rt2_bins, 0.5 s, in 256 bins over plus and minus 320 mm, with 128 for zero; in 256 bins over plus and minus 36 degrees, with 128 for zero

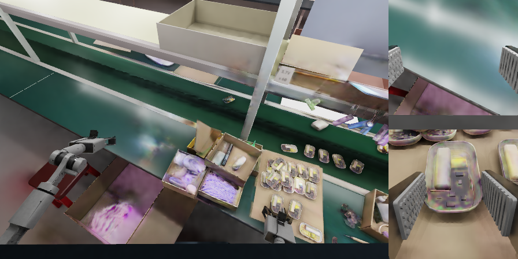R 313 -365 27, 73 -36 -58, -43 -90 1, 48. L 606 432 161, 74 0 -67, -3 -100 -3, 81. Base. Camera 60 0 882, 64 0 -77, 0 -100 0

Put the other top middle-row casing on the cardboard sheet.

0 129 128 126 129 127 128 60 128 128 128 128 128 128 0 128 128 128
